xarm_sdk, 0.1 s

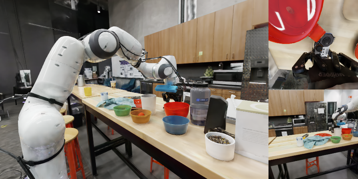R 682 -244 23, 15 -3 -99, 21 98 0, 58. Camera -179 -478 294, 84 52 -16, 52 -85 -6
arm.set_servo_cartesian([681.5, -244.2, 22.7, 179.9, 8.9, 167.9])
arm.set_gripper_position(566)

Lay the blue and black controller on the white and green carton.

arm.set_servo_cartesian([682.6, -242.7, 27.0, 179.9, 8.9, 168.0])
arm.set_gripper_position(177)
